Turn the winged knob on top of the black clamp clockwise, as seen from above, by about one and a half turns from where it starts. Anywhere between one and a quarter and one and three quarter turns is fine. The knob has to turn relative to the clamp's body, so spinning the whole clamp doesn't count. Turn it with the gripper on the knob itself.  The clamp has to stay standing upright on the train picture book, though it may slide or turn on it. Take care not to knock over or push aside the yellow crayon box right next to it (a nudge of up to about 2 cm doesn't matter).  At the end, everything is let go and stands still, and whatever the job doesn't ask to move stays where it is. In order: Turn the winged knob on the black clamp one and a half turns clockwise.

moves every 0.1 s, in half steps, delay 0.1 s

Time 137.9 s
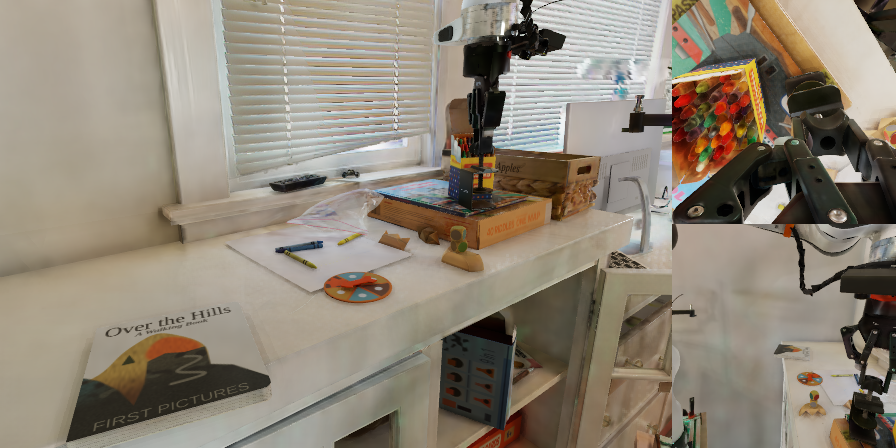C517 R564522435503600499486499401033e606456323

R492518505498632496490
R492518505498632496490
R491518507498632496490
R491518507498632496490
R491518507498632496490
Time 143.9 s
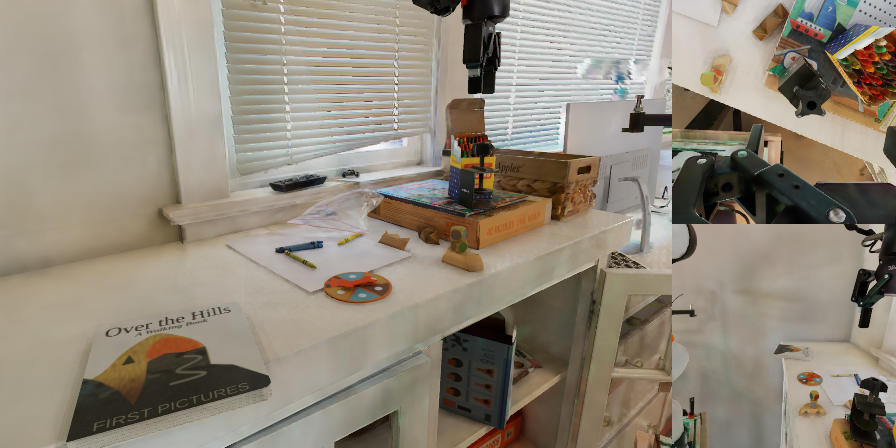C517 R562501436502600498554500584087e598457328

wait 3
R498500503
R498500503
R500500504
R500500504
hold
hold
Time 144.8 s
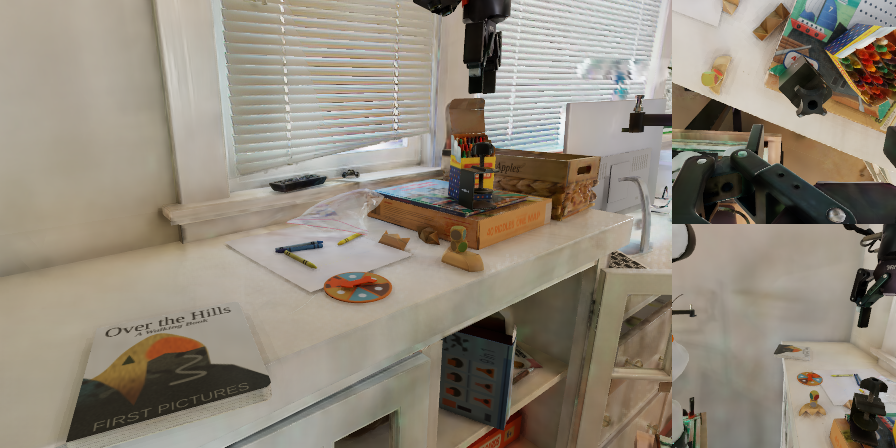C517 R562501436502600499554500584087e598457327

hold
hold
hold
hold
hold
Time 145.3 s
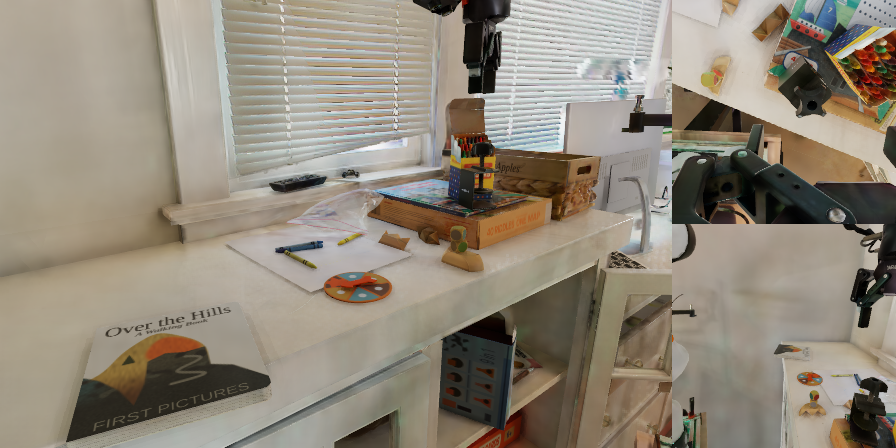C517 R562501436502600499554500584087e598457327

done
